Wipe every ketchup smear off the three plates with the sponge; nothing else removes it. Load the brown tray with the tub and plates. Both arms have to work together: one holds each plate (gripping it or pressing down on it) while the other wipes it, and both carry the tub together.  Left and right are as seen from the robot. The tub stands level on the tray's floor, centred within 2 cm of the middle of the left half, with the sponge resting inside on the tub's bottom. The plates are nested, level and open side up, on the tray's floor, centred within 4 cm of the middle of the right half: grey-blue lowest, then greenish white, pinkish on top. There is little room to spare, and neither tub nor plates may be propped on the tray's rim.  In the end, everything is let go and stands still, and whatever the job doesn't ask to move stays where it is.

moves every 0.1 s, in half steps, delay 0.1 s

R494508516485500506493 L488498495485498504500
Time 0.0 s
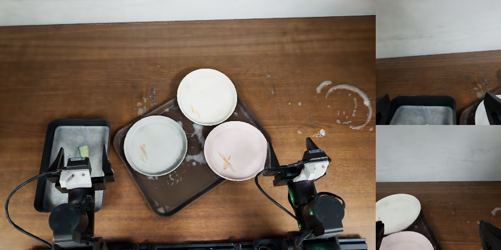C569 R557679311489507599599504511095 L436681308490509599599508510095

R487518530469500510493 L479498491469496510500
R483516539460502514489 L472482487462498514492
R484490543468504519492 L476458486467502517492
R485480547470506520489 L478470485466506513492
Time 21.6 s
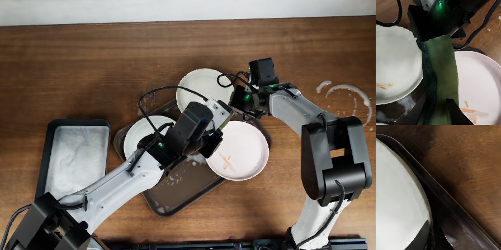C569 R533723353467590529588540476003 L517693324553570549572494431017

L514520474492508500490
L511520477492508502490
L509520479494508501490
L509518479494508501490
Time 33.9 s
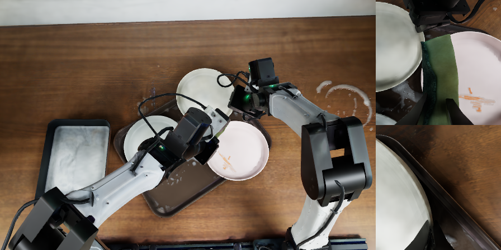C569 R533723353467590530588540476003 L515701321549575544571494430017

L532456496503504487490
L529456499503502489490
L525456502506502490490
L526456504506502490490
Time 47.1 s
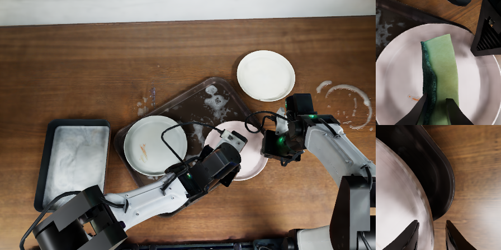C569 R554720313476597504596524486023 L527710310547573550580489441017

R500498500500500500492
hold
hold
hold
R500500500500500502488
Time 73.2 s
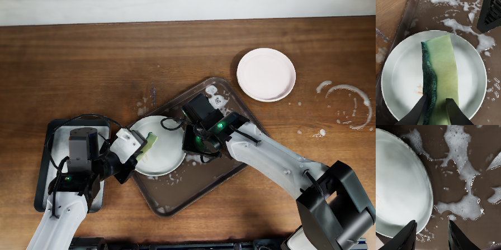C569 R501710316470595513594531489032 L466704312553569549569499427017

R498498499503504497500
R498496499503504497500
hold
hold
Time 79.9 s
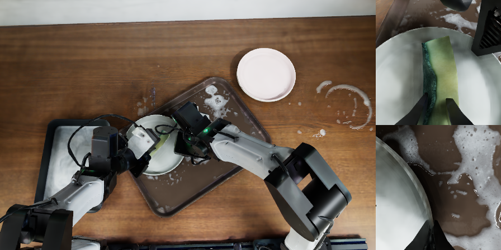C569 R495723319471595515595530489004 L474718320557566549567498426017

L481510556497494505490
L491508554498492509490
L503506551499492511490
L515506550499492511490
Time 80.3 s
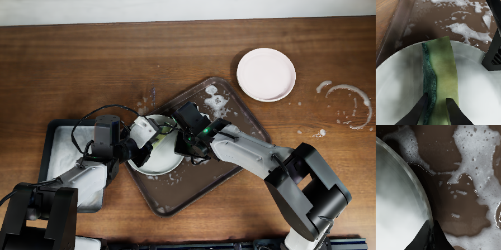C569 R495723319471595515595530489004 L476718326559566547566496425017

L523504550498492509490
L516494539498492507490
L512482532500492506490
R495500495 L505454528499492504490
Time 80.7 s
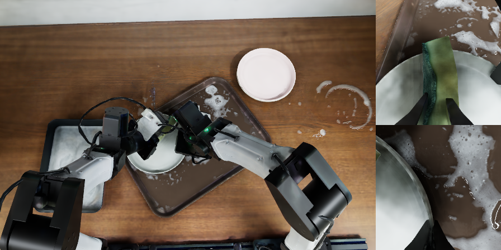C569 R496723320472595516595530487004 L479718331557568547566497425017

R494500493 L505428528503492503490
R494500493 L484412517505484503490
R495500495 L463400507509476502490
R497500497 L447394503509468502490
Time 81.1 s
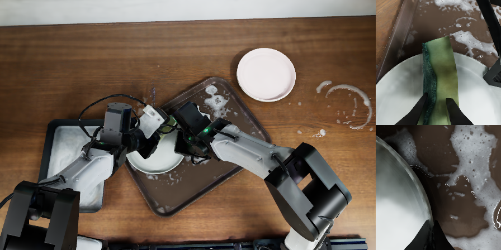C569 R496723319472595516595530488004 L478714329552573544569494428017

L434412498507466502490
L418430494507462502490
L415444489505462503490
L414464477501464504490
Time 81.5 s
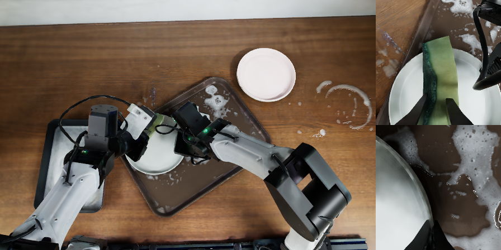C569 R496723319472595516595530488004 L469702325544574552579496439017

L413484467497466505490
L410494463497466505490
L411494461497468505490
L411494461499468504490
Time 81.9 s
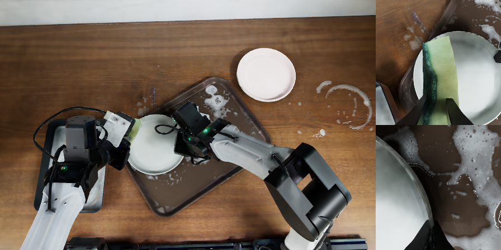C569 R496723319472595516595530488004 L456700319533576556588496453017

L413494460499470504490
L415496460500472506490
L417496459500474506490
L426494459500478506490
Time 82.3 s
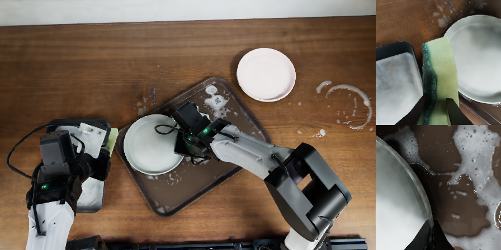C569 R496723319472595516595530489004 L442701311521578558596496471017

L449494472501488504490
L459494477501492504490
L465496478500492502490
L465494478500492502490
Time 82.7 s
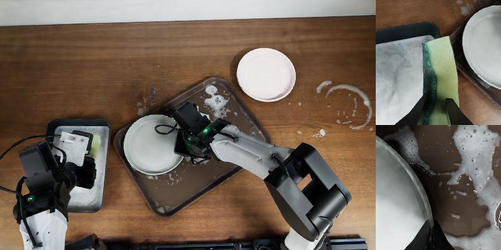C569 R496723319472595516595530489004 L433701306513580558598497481017

L470492481503492503490
L475492484502494501490
L480492487
L482494488502496501490
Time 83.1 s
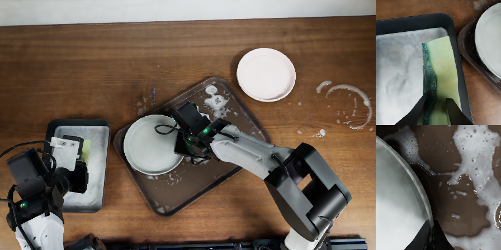C569 R495723319472595516595530489004 L428701303509581558599498487017

L485494489
L484494487500496502490
L484494487
L489492490
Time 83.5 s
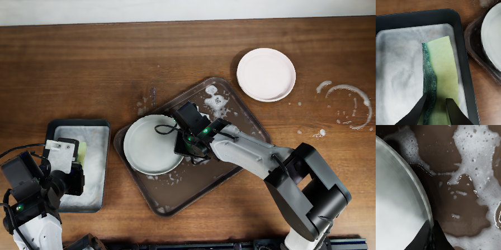C569 R495723319472595516595530489004 L426701302508581558599499489017

L493490496
L496490499
L496490499
L496490499
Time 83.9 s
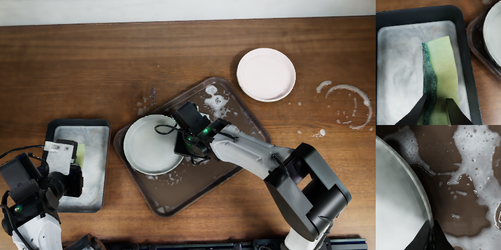C569 R495723319472595516595530489004 L425702301507581558599499489017

L496490499
L498490500
L499490502
L499492502
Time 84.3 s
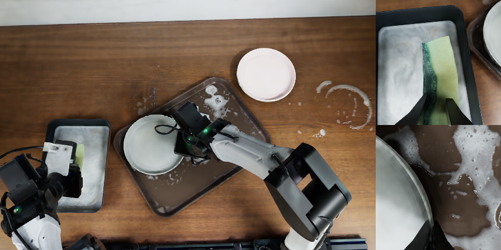C569 R495723319472595516595530489004 L425701301507581558599499489017

L499492502
L499494502
L497494503
L497494503
L497494503
L499494502
L499494502
L499496502
hold
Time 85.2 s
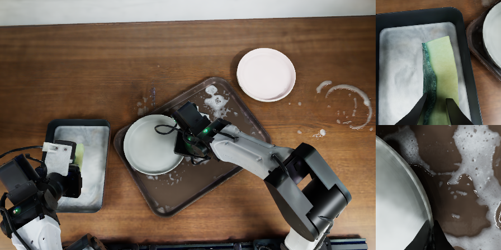C569 R495723319472595516595530489004 L425701301507581559599499489017

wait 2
R500490500 L479510514500490500490
R500480500 L457518525500480500490
R500466500 L456536522498480499490
R499454502 L469558506493482496490
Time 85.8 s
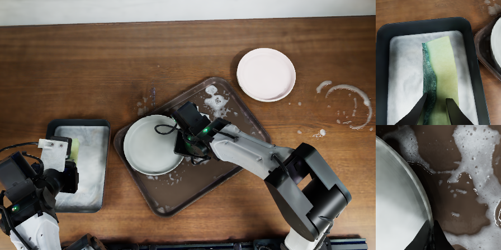C569 R496723319472595514595530488004 L421700304504579562600501493017

R518438514 L484550496493488496490
R536424528508500506497 L500546484490492494490
R532422537511498510497 L503538481490494494490
R543430553516498513497 L504534483491494496490
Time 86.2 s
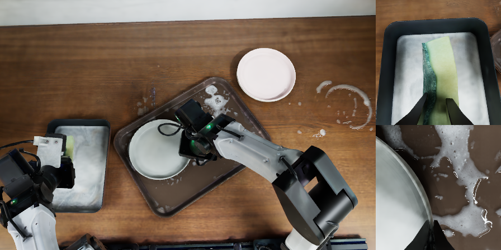C569 R501720316477597508596524487004 L418703307501578562600501497017

R548436560518496514497 L504534484491494496490
R559438561516496514497 L504534484491496496490
R541446545516496513497 L505528486493496496490
R540450543516494513497 L502516493
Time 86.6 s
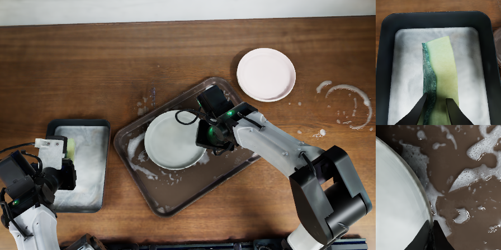C569 R512717322477597509596524487003 L418706305501580560600500498017

R548452541514492513497 L501508496
R564452548514492513497
R546452542516494513497
R542450543516492513497
